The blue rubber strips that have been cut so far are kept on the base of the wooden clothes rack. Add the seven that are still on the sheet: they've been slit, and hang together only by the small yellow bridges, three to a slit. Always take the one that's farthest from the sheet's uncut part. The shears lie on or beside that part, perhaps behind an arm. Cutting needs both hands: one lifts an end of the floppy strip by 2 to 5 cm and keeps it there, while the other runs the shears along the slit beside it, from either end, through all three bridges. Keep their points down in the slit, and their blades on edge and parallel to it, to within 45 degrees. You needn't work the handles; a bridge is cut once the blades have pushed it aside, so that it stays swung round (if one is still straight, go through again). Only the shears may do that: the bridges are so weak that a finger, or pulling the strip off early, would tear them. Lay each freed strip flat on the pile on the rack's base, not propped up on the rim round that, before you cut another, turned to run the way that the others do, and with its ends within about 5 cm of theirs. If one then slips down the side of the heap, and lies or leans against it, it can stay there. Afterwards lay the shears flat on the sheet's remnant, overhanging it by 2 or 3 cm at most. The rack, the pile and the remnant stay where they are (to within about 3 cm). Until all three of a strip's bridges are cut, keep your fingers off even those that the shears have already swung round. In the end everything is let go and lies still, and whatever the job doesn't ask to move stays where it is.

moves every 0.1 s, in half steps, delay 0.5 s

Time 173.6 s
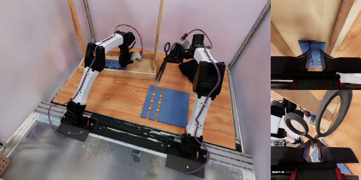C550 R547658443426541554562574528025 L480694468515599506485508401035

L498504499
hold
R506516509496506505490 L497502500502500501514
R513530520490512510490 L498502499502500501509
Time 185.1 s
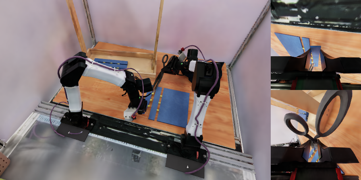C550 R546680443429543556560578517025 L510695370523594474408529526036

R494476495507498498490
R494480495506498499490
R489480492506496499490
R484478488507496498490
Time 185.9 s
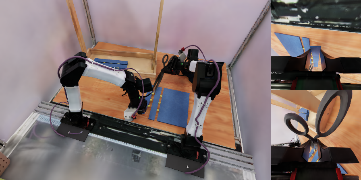C550 R546679441430543557561577517025 L510695370523594474408529526036

R489486494
R486486489
R484486485
R482488484
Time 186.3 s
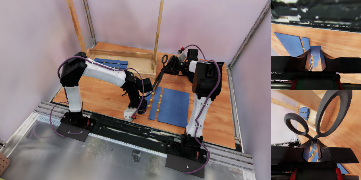C550 R545678440430543557562576519025 L510695370523594474408529526036

R482488481
R483490480
R485492484
R487492488
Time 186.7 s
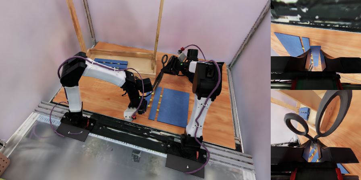C550 R544678439430543557562576519025 L510695370523594474408529526036

R488492493
R488492493
R488492486
R488492479
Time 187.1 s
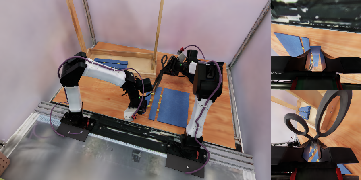C550 R543677437431543558563575521025 L510695370522594474408529526036

R489492474
R491490476
R492490477
R494492478
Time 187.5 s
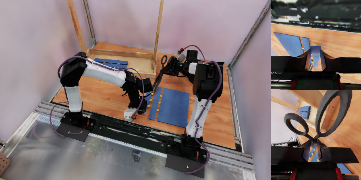C550 R543677437431543558563575521025 L510696370522594474408529526036

R494494481
R496494489
R496496495
R498496496
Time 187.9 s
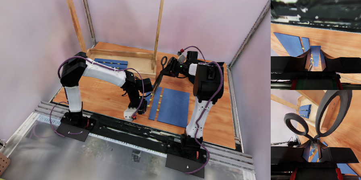C550 R543677434431543558563575520025 L509696370522594474408529526036

R495496496
R495496496
R498496496
R498496496
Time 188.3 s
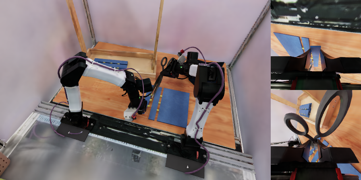C550 R542677432431543558563575520025 L509696370522594474408529526036

R497496498
R497496498
hold
hold
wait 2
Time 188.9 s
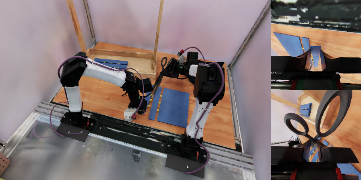C550 R542676432430543557563575520025 L509696370522594474408529526036

R497498490
R492496481
R492496481
R493496490
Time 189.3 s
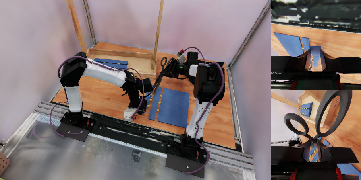C550 R542676431429542557562576520025 L509696370522594474408529526036

R496496502
R498502503
R495504496
R493504490
R493502490
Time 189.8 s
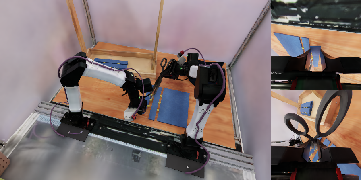C550 R541676428429542557561576520025 L509696370522594474408529526036

R495500494
R496498499
R496502502
R492504497
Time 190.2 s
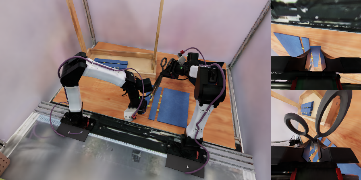C550 R541675428429542557561576520025 L509696370522594474408529526036

R489502492
R490502490
R493504492
R495504496
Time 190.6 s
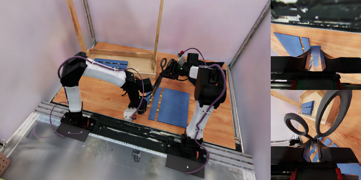C550 R541675427429541557561576521025 L509696370522594474408529526036

R497508500
R497508498
R496508492
R496508489
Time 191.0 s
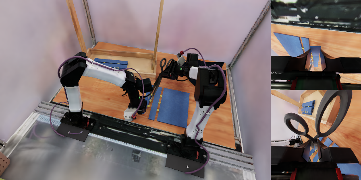C550 R540674426429541557561576522025 L509696370522594474408529526036

R496506489
R496504492501502496490
R498502493502502494490
R501502498502504494490
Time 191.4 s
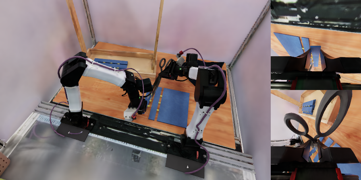C550 R539674425428541556560577522025 L509696370522594474408529526036

R503504502502504494490
R505506506502504494490
R507510508499504494490
R507506500499504494490
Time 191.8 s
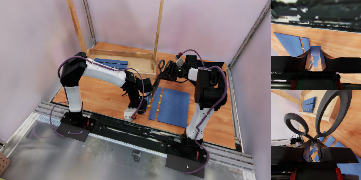C550 R537674422427541555560577521025 L510696370522594474408529526036

R506504495499504494490
R506502489499504494490
R504500485499504494490
R504500485499504494490
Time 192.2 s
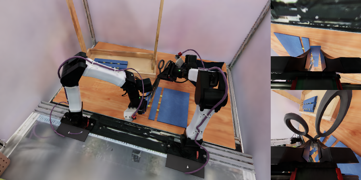C550 R536674421427541555560577522025 L510696370522594474408529526036

R504502485499504494490
R504506488496504495490
R505510494496504495490
R506512499496504495490
R506514499495504496490
